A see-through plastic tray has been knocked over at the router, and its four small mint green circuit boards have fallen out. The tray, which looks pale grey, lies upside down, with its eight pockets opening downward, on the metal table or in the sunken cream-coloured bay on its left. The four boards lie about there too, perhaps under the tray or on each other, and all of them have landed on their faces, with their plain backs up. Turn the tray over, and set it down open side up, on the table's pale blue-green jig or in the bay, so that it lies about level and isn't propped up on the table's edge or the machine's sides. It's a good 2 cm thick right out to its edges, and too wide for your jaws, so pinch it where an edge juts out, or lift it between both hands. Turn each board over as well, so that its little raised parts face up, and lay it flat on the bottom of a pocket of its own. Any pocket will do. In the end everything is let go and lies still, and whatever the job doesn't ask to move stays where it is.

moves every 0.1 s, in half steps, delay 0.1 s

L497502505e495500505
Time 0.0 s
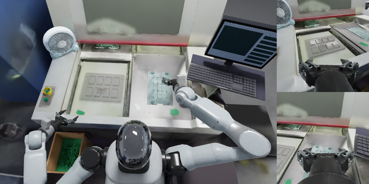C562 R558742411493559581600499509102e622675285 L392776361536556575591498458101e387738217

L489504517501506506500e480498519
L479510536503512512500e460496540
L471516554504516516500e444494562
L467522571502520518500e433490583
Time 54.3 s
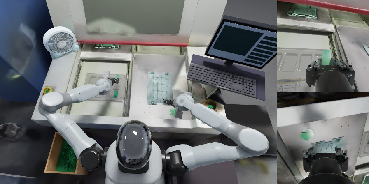C562 R559783378487591538403480516078e626683288 L460801446520573566598483489033e388703340

R534534486493504489507e489486513 L492526508496496509490
R546542487493506485507 L488532511495494513490
R548548485492506483505 L494532510493496516490
R535534490493504489500 L493524506496498511490
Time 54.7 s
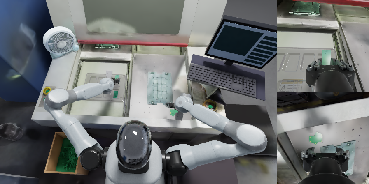C562 R567791375497594534403490520084e624681291 L459806448511576564599491493033e394703345

R523530493496502493500 L493524506497498507490
R520530497497502495500 L493528504497498505490
R515530494497502495500 L495526503497498505490
R514524499 L494522501
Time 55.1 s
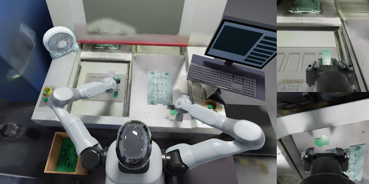C562 R571798374503595531403496522084e623680295 L458810449507578563600496494033e398704348

R510520498497502497500 L496518499499498504490
R507516496e493496514 L496514499
R506510501 L498512498
R506510501 L496512501
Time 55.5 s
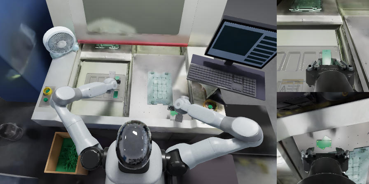C562 R574802373505595530403498523084e622680298 L458813449505578562600498495033e400705350

R504510501500502498500 L496512501498500502490
R504510499 L498512500
R504508501 L498510498
R504504501 L497510497
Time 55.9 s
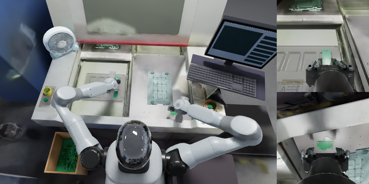C562 R574803373507595529403499524084e622680299 L457814450504578562600499495033e400705350

L498508498
L498506498
hold
hold
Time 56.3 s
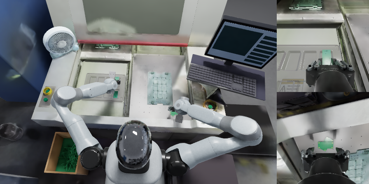C562 R575804373507595529403500524084e622681300 L457815450504579562600499495033e400706351

hold
R497522507 L500520500
R496544511 L500540500500498502490
R497540505 L497544497
R500524500 L498532498
R498514502 L497518503
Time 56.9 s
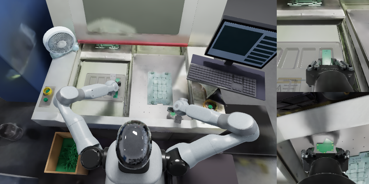C562 R575810374506595529403499524084e621682304 L457821449503578562600499496033e402709352

R498510502e493498514 L500516500
R498504502500500498460 L500508500500500500514
R502502500500500498460 L500506500498500500505
R502502500500500500460
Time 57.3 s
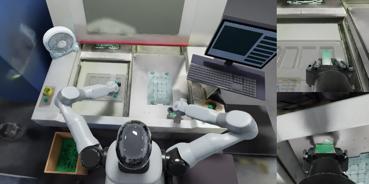C562 R574812375507595530403500524071e620682306 L457824449503578562600500496036e403710353

R500504498500500500460
R499496496498500500460 L502488498
R499486496498500500460 L502476498
R502456500 L501440494
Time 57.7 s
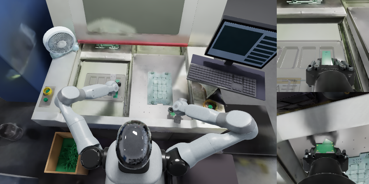C562 R574811374507595529403500524066e620682305 L457823450503579561600500496038e402709353

R500432502 L501418485
R499450504 L504442491
R499482504 L505484495
L499504494
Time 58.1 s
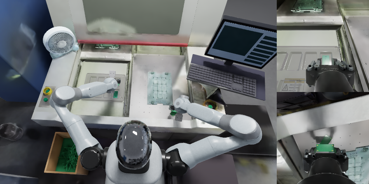C562 R574802375507595530403499524066e620679300 L457811449503578562600500496038e400703349

L499502496
L499502496
L499502496
hold
hold
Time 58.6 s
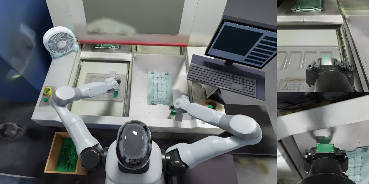C562 R574802374507595529403500524066e620679300 L457811448503579562600500496038e398704348

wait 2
R474486510496504511490 L502486489504504489500
R449472518493506522490 L503470479507508478500
R455468529496506519490 L502470483508506482500
R456470531494506520490 L508470480508506482500
R445468529491506525490 L511464477509508477500
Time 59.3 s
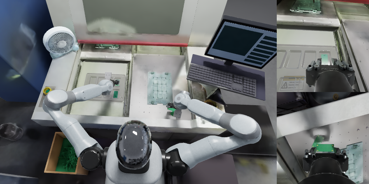C562 R566798376495597524405488528066e620679301 L457807445514575564599488492038e391704342

R458470530496506519490 L502468481508506480500
R457470528496508519490 L508470480508508480500
R445468527492508527490 L510464479509508477500
R455470529495506522490 L504470483508506482500
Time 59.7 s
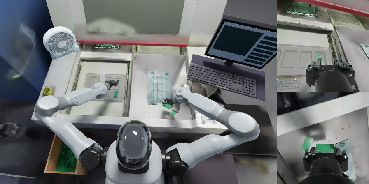C562 R554792381478596518410473535066e618678304 L459800440531567567595472485038e381706332

R458472530494506520490e484490520 L506470480508506482504
R443468528493506524490e483490524 L507462478509508477500
R455470529496506519490 L504470483506506480500
R455470527494506520490 L504470483508506480500
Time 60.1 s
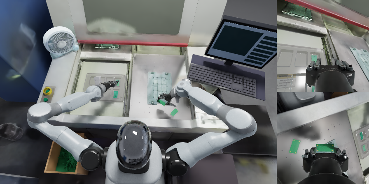C562 R545787384466593515416463539066e616677307 L459795436541560569590461480041e374708324

R445466529491508525490 L508462480509508477500
R455472529494506520490 L502470481506506482500
R457472526494506520490 L506472480508506482500
R445466527492508527490 L509464477509508477500
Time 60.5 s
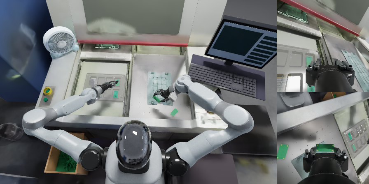C562 R535782388453587511424453546066e614678311 L460788432552550569582450474041e370711317

R455472527495506522490 L504472481506506482500
R455474527494506520490 L502470483508506482505
R443466528491508525490e500524527 L507464478509508477505
R452472525494506520490e505528521 L502474481506506482500
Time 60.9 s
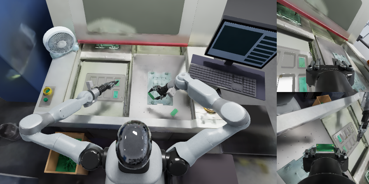C562 R525776392439579509435444552066e613680316 L462782428562537569573440467044e366715310

R454472525495508522490 L504470483508506482500
R445466527491508525490 L505462478509508477500
R454472525494506520490 L502472481508506482500
R454472525494506520490e499526523 L501470485508504482500
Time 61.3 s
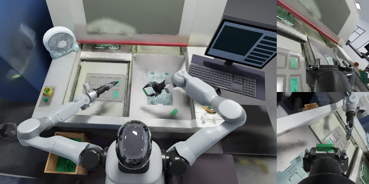C562 R513770397427568508448438559066e613685321 L463775423571523567560431460046e364718305

R445466527492508527490e502534526 L502464481509506477500
R454474525493506522490 L498472484506506482500
R454474525494506520490 L499472486506504482505
R443466528493508524490 L502464481509506477500
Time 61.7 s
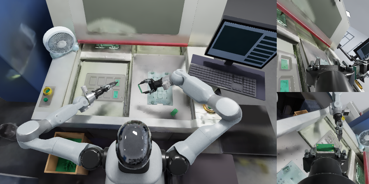C562 R505765401418557508460434564067e612689325 L464770419576511564550426454046e363719303

R452472523493506522490e499534523 L500472484508506482500
R454474523493506522490e501540522 L496472484508504482500
R447466527491508525490 L500464482509506477500
R452470523494508520490 L500474484506506482500
